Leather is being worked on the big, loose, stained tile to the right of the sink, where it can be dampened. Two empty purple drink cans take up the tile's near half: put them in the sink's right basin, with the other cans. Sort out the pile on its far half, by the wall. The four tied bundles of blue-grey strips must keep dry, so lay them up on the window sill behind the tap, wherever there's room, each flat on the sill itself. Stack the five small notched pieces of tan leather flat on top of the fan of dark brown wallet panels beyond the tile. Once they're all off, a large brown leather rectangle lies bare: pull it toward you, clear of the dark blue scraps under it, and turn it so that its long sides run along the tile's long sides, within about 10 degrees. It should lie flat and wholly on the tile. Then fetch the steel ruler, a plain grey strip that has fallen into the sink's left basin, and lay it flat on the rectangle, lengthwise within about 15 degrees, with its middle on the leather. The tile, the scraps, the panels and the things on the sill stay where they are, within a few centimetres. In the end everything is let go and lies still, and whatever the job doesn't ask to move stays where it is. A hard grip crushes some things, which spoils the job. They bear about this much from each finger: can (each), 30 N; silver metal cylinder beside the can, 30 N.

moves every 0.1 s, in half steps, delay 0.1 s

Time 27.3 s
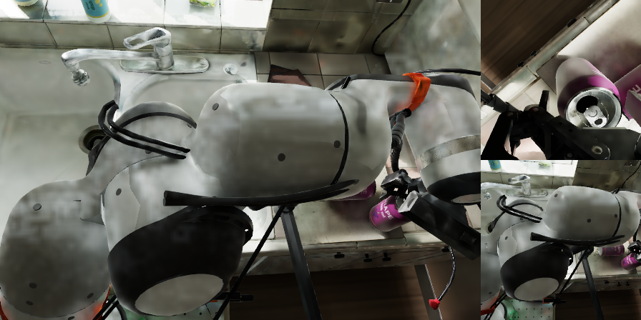C564 R606662301499600501418499557078e491577275

R502500499498500499493
R502494499
R502486501
R501466502
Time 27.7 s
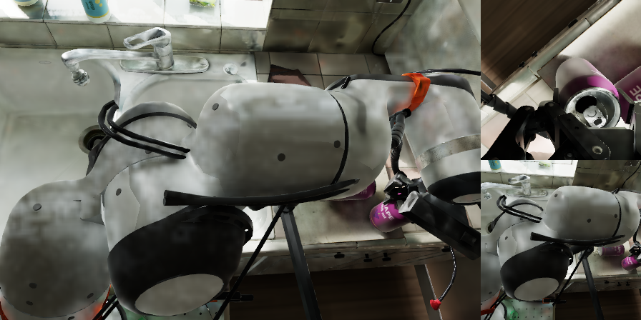C564 R606662301499600500418499557063e491577275

R501448502
R496422505
R491402510
R485394517
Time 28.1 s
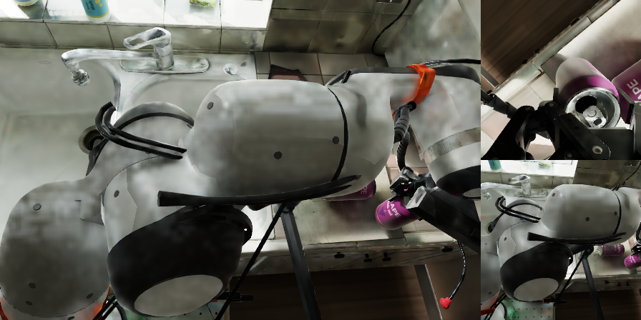C564 R607656302500600499417501556063e491577274

R483394524
R483418524501506502500
R484440521501506502500
R489468511
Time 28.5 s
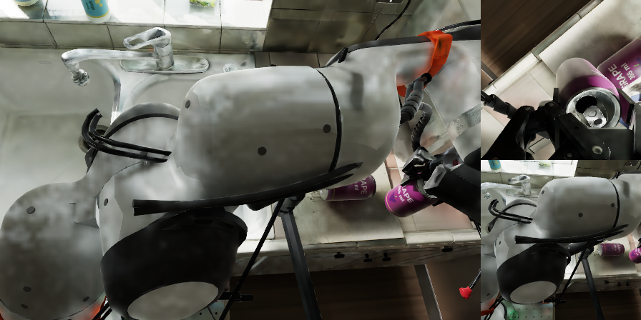C564 R606642305501600500417501556063e491576274

R488484505
R489492501
R489494501
R489494501
R489494501
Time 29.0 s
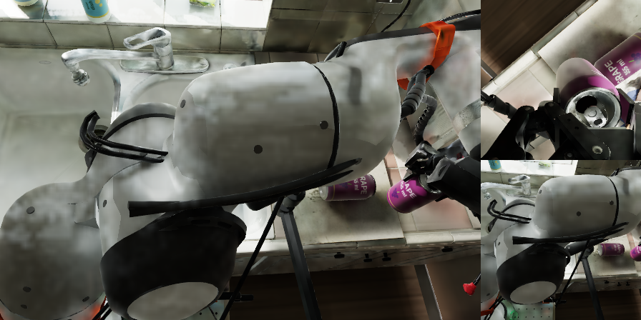C564 R606640306501600500417500556063e491576274

R491492502
R495492503
R498494501
hold
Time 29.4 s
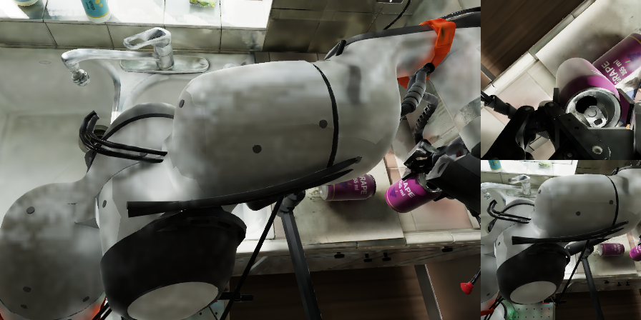C564 R605639307500600500418500558063e491576274

hold
hold
hold
hold
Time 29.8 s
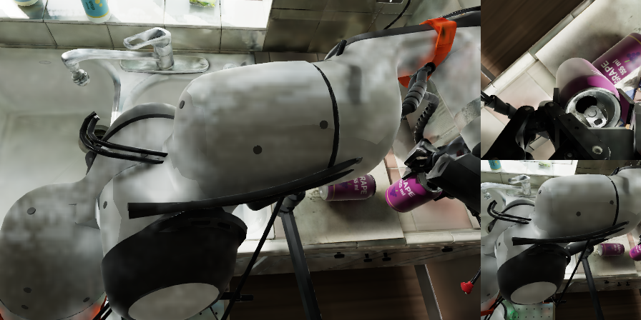C564 R605639306499600500418499558063e491576273

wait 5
R492500508
R483496516
R460494539500502500500
R441494558500506500500
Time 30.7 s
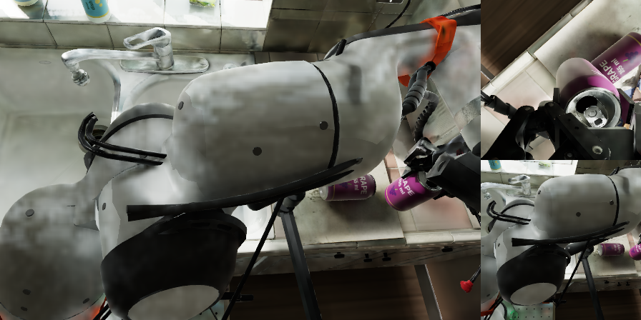C564 R604638308499600500418499557063e490575273

R410496585500508500500
R389500604499508502500
R370506614500510500500
R361512614502510501500
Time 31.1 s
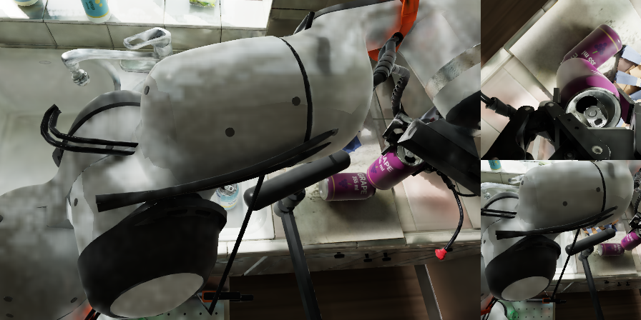C564 R593637321498600499420500560063e484572274

R353520605502510501500
R350526596502510501500
R344532584502512501500
R340536577504512501500
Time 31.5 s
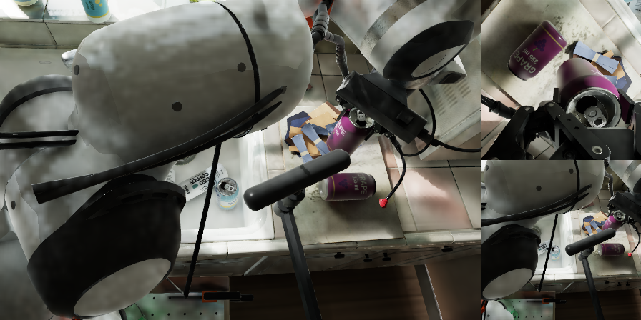C564 R571638339498600497423500564063e474567273

R338544570504512501500
R337550566504512501500
R340558564504512501500
R343564565504512499500
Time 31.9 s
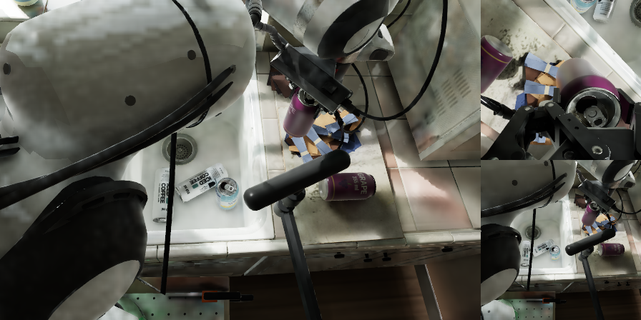C564 R547643352498600497427500569063e466563269

R349572567504512499500
R353578568504512499500
R367588561504512501500
R381598557504512501500
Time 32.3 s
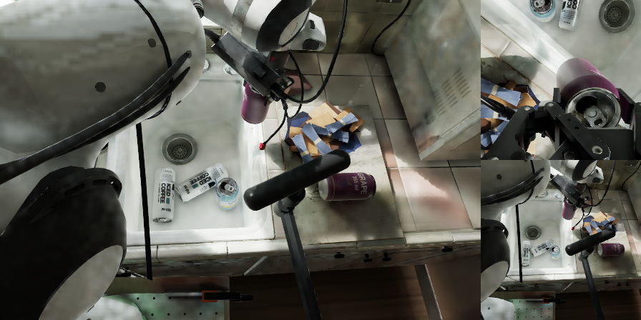C564 R523652364498600498431500572063e461562267

R402616546504514501500
R420634542504514501500
R442650536504514501500
R456660532503516503500
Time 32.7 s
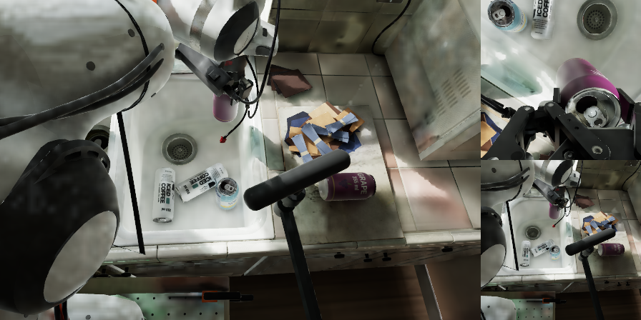C564 R507667371499600499433500575063e458562270

R472658526503516505500
R482652520503516505500
R491640516503516503500
R496630514503514503500
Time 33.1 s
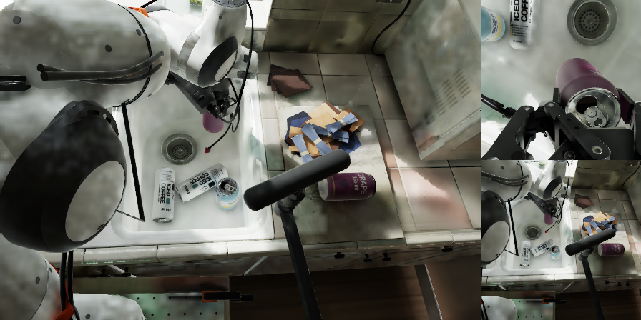C564 R501688375498600499437499577063e457567279

R500618508503514503500
R505608505503514503500
R509596505503510503500
R512586501503508503500
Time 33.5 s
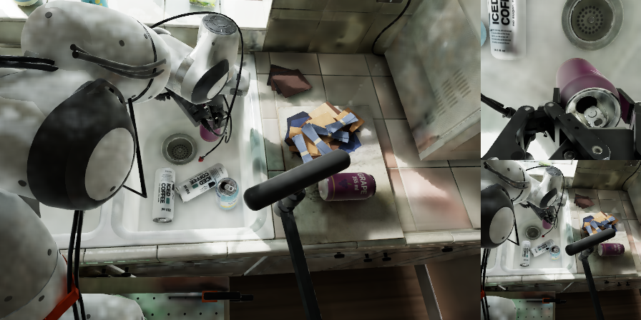C564 R499704376498600499440499580063e457572288

R514572502503506503500
R516564502504506501500
R516550502504504501500
R516542502504504501500
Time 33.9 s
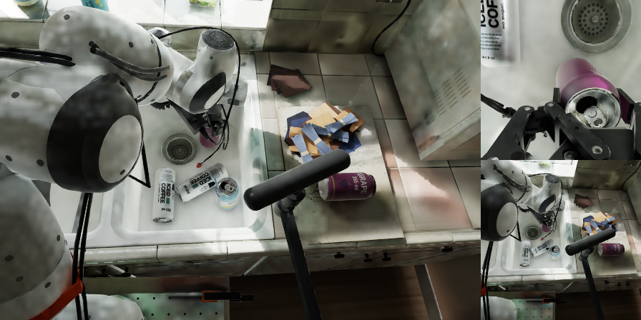C564 R498713376498600499442500581063e457576292

R516532502503504503500
R517524505505504504500
R517520505506504502500
R519518505
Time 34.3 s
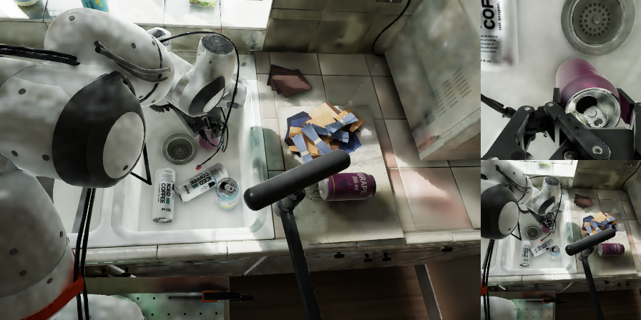C564 R498715375498600499442499581063e457577294

R517518505
R516518502
R515518500
R513512499
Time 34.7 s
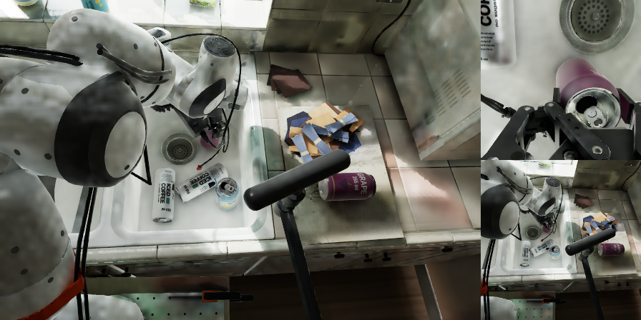C564 R499716376497600501443498582063e457577294

R508506500
R504502501
hold
hold
